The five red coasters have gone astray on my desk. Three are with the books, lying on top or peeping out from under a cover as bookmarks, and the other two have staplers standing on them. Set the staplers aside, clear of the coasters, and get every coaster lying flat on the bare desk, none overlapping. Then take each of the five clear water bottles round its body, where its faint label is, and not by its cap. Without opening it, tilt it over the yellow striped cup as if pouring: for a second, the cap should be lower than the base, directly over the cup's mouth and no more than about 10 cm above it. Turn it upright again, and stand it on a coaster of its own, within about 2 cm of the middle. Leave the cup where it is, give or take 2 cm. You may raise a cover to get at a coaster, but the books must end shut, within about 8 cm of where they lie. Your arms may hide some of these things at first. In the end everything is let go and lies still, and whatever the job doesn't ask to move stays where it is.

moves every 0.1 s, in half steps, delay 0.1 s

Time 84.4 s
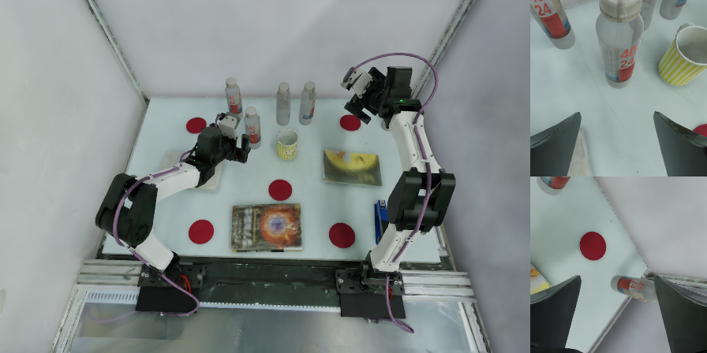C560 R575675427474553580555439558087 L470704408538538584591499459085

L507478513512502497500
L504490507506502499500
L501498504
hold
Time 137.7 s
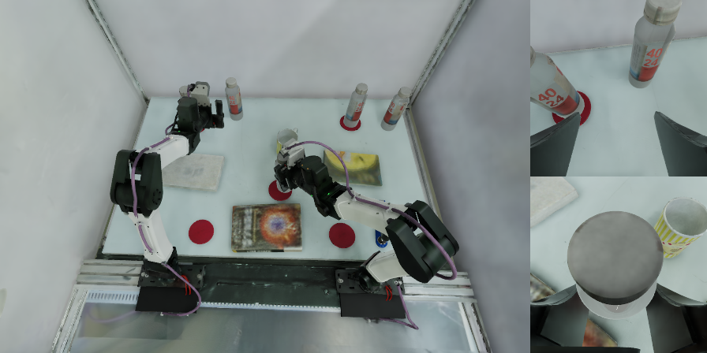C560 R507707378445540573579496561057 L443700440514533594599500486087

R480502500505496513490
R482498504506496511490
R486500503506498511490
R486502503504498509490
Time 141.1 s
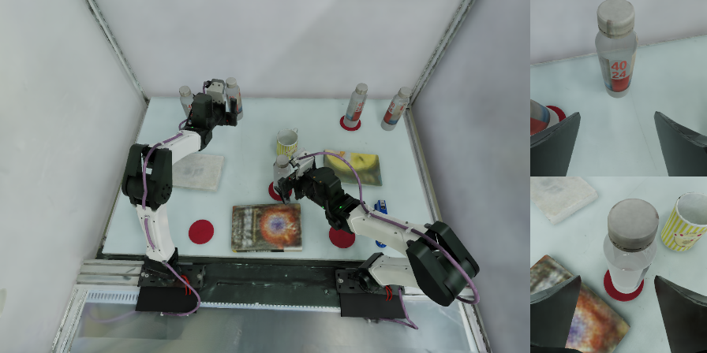C560 R510700367437531571575503566087 L455701444521532592597500478087

R616478507497534488500 L499502504
R592496509495530487500 L499504504
R594502510495532489500 L499504504
R600502515497536488500 L498504502
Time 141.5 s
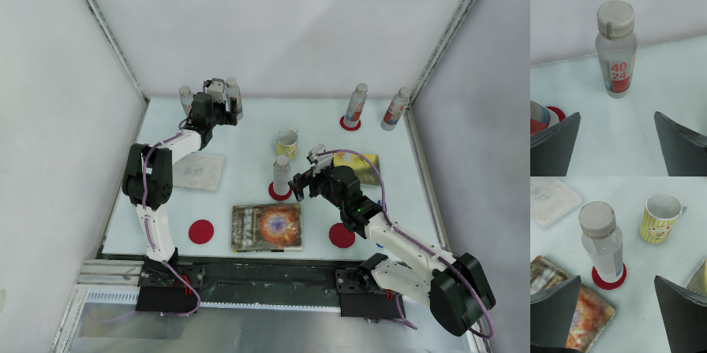C560 R522694366444532576581503558087 L455701445521532592597500478087

R617496522500542490500
R598490520502536491500
R598490520502536491500
R603494521500538492500
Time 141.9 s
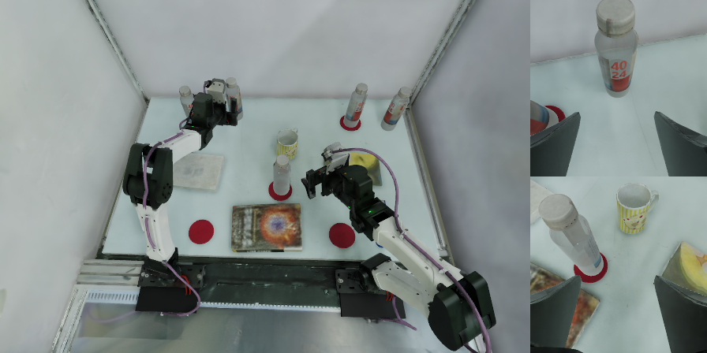C560 R533693368454533582588503548087 L455702445521533592597500478087

R618494525500544492500
R596490520502536491500
R592488519502534491500
R594486520502534491500
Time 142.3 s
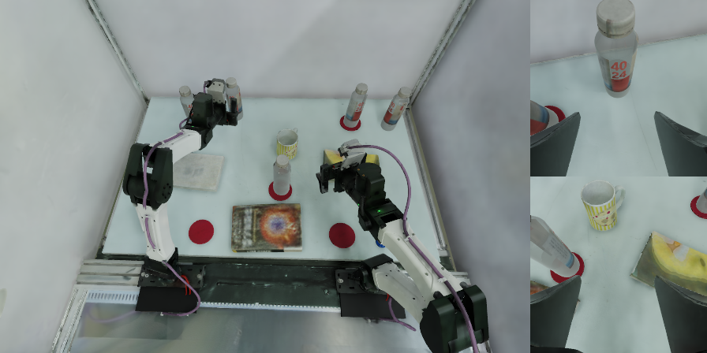C560 R544693371466534588594503535087 L455702445521533592597500478087

R612482525502540491500
R595478522505534493500
R589470524507532492500
R590464528507530492500
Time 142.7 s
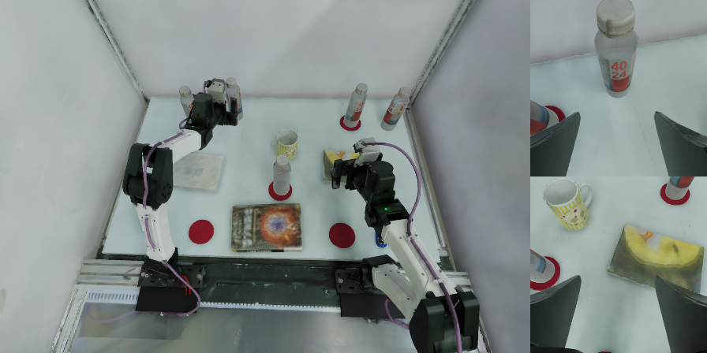C560 R557694374480537591598504520087 L455702445521533592597500478087

R605462532506534490500
R590460529508530490500
R586456528510526490500
R588452530510526488500
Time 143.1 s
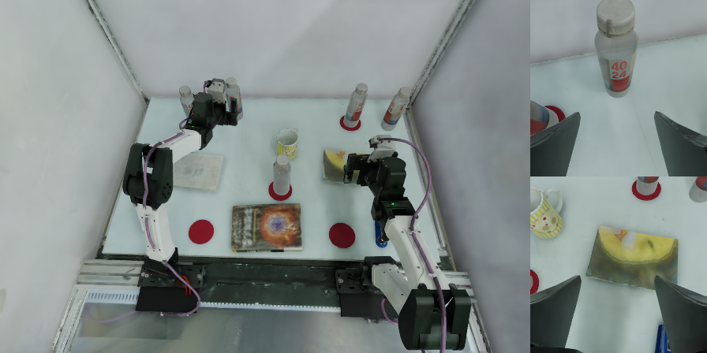C560 R568695377491538592600505507087 L455702445521533592597500478087

R607448538510530488500
R591446533512526487500
R591446533514526487500
R593444533513526485500
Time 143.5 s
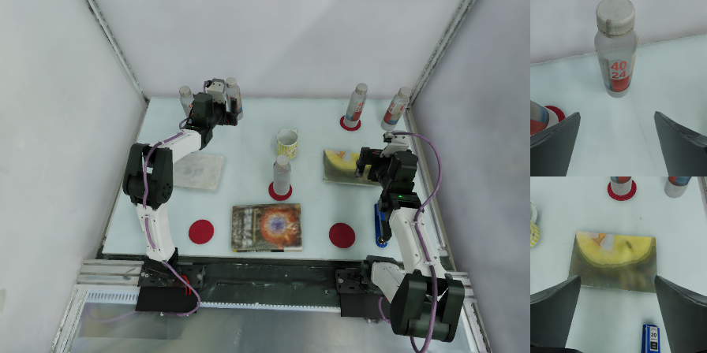C560 R578695380501540591600506496087 L456702445521533592597500478087

R603440539513530485500
R596440534513528485500
R584440531515524482500
R579442524515522482500
